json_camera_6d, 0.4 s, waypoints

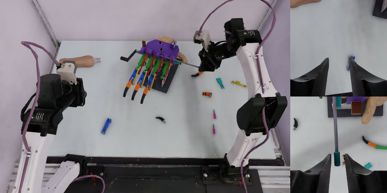R 238 -129 902, -61 14 78, 40 -79 46, 24. L -248 -15 805, 13 -45 89, 99 9 -10, 36. Camera 958, -1 -51 -86
{"right": {"position": [0.238, -0.129, 0.902], "rotation": [-0.680, -0.593, -0.432, 0.402, -0.794, 0.456], "gripper": 0.024}, "left": {"position": [-0.248, -0.015, 0.805], "rotation": [0.037, -0.891, -0.453, 0.991, 0.091, -0.097], "gripper": 0.036}}

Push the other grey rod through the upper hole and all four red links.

{"right": {"position": [0.240, -0.123, 0.903], "rotation": [-0.668, -0.590, -0.453, 0.381, -0.794, 0.473], "gripper": 0.025}, "left": {"position": [-0.249, -0.014, 0.805], "rotation": [0.039, -0.893, -0.448, 0.991, 0.091, -0.095], "gripper": 0.036}}
